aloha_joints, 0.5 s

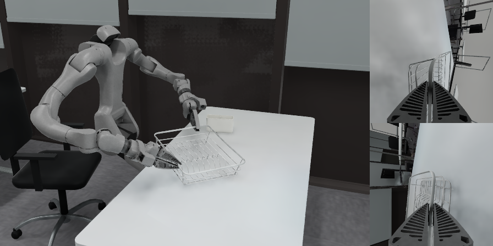R joints -116 -44 30 -102 137 -52 -24, 466 -296 87, 68 57 -47, -35 -32 -88, 10. L joints 113 65 -4 -127 -147 21 22, 434 76 116, 51 -73 -46, 32 -34 89, 10. Camera 995 -1671 813, -32 88 -34, 94 34 0
[1.976, 1.129, -0.072, -2.221, -2.566, 0.373, 0.379, 0.08, -2.018, -0.773, 0.516, -1.789, 2.399, -0.903, -0.426, 0.08]

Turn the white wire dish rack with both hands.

[2.325, 0.929, -0.068, -2.567, -2.407, 0.051, 0.453, 0.00, -1.553, -0.924, 0.209, -1.443, 2.128, -1.097, -0.175, 0.00]
